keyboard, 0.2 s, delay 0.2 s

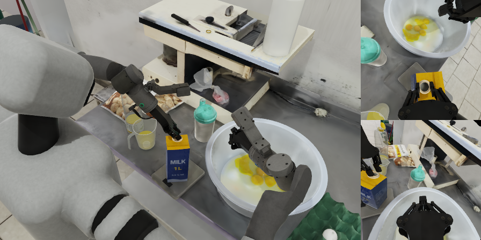R 170 660 602, -29 37 88, 83 -36 43, 0. L -9 708 629, 59 80 -13, 9 -23 -97, 26. Camera 932, 0 71 70, 100 0 0

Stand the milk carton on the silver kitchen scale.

L> z22
